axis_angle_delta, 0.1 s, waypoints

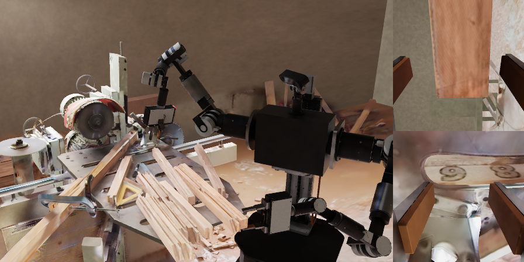R 326 -619 70, -1 -24 -97, 89 -45 11, 39. L 731 31 23, 73 -68 0, -1 0 -100, 64. Base. Head -35 31. Camera 1922 492 808, -82 -45 -34, -48 88 0

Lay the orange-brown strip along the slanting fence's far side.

right position: 0.0 0.0 0.0; rotation: 0.21 -0.93 0.29 0.2; gripper: 4.1
left position: 0.1 0.0 0.0; rotation: 0.61 0.79 -0.01 0.9; gripper: 6.2
base: 0.0 0.0 0.1
head: 0.1 0.0
